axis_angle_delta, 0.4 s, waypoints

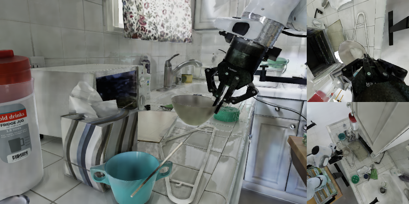R 403 93 125, 34 -9 -93, -90 25 -36, 4. Camera 405 610 257, 29 -93 -24, -95 -31 2

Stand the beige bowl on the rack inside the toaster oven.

position: 13.7 -7.6 0.8; rotation: -0.07 -0.48 0.87 15.7; gripper: 0.0
